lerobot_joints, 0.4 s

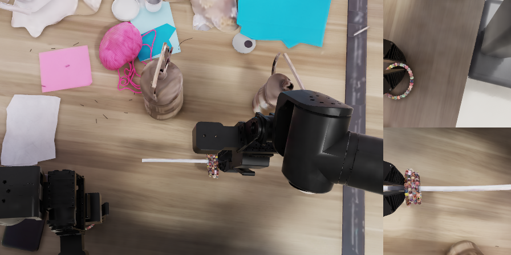R joints -101 -46 105 -126 -51 54 38, 359 -73 79, -5 30 -95, 99 17 0, 7. L joints -63 73 -92 -144 -33 -5 -79, 218 191 14, 0 0 -100, -20 98 0, 10. Camera 147 -30 974, 29 4 -96, 13 -99 0
{"right_j1.pos": -100.8, "right_j2.pos": -45.6, "right_j3.pos": 105.2, "right_j4.pos": -125.6, "right_j5.pos": -51.3, "right_j6.pos": 54.1, "right_j7.pos": 37.7, "right_grip.pos": 8, "left_j1.pos": -63.2, "left_j2.pos": 73.4, "left_j3.pos": -91.6, "left_j4.pos": -143.8, "left_j5.pos": -32.7, "left_j6.pos": -4.6, "left_j7.pos": -79.3, "left_grip.pos": 10}

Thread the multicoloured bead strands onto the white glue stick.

{"right_j1.pos": -100.8, "right_j2.pos": -45.6, "right_j3.pos": 105.2, "right_j4.pos": -125.6, "right_j5.pos": -51.3, "right_j6.pos": 54.1, "right_j7.pos": 37.7, "right_grip.pos": 0, "left_j1.pos": -68.7, "left_j2.pos": 78.9, "left_j3.pos": -85.3, "left_j4.pos": -141.8, "left_j5.pos": -20.8, "left_j6.pos": -14.2, "left_j7.pos": -71.2, "left_grip.pos": 0}
